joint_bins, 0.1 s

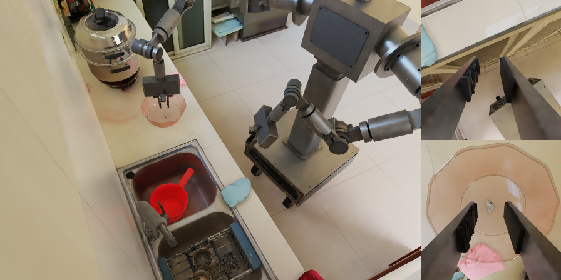R joints 5 69 -37 -33 115 77 -35, 742 -383 121, 3 0 -100, 87 -49 3, 31. L joints 43 109 -52 -76 -3 106 -24, 552 28 100, 34 -25 -91, -57 -82 1, 24. Torso joints 35. Base. Camera 1195 568 1228, -36 -47 -80, -79 61 0

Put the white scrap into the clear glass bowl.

done
